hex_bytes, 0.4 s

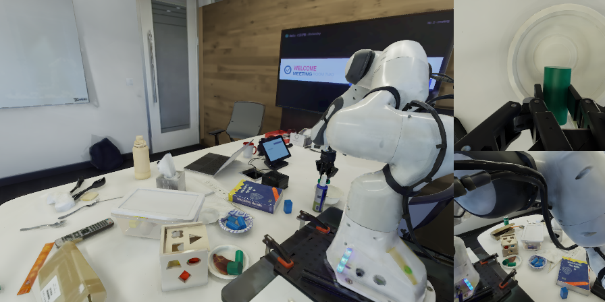R 534 543 1090, 3 100 0, 36 -1 -93, 29. Camera 659, 1 34 94, 100 -3 0

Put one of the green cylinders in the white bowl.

87584D8497FC7F87F5FF3
